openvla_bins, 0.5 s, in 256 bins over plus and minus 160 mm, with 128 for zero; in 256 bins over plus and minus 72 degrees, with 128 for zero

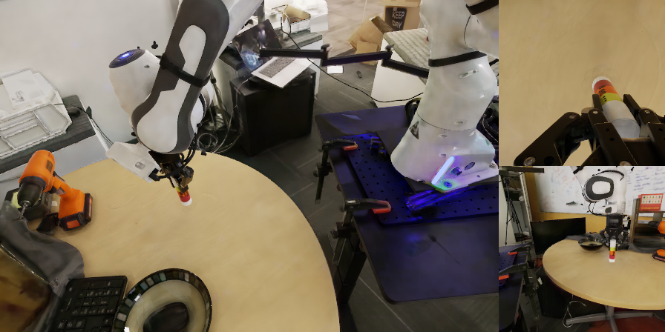R -183 51 727, 9 70 71, -80 -38 47, 30. Camera 641, -9 -71 -70

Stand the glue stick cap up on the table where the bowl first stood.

130 138 138 128 128 128 1
